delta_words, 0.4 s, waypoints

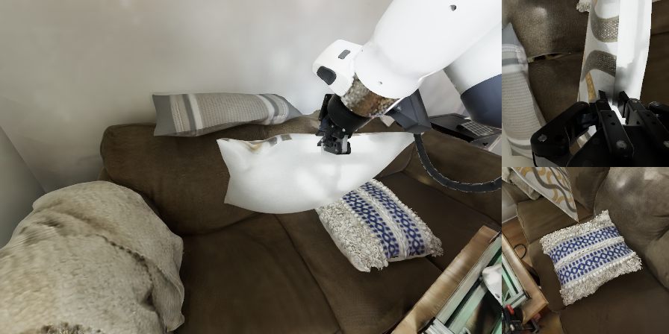R 174 211 424, -3 80 60, 8 60 -79, 19. Camera 937, 3 57 82, 100 -6 0

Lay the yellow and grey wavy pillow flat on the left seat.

R left 47 down 29 away 3 tipaway 1 ccw 3 tipleft 2 close 19
